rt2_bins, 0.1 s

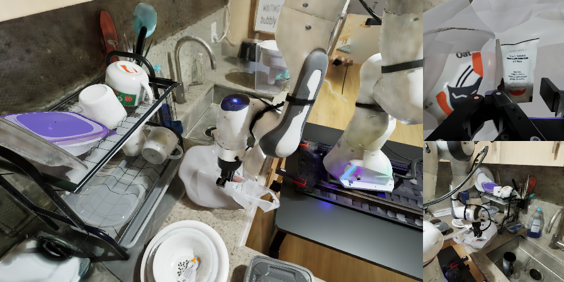R 386 206 174, 0 0 -100, 11 99 0, 46. Camera 291 636 797, 25 -68 -69, -94 -34 0

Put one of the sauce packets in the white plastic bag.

0 127 128 143 128 128 128 122
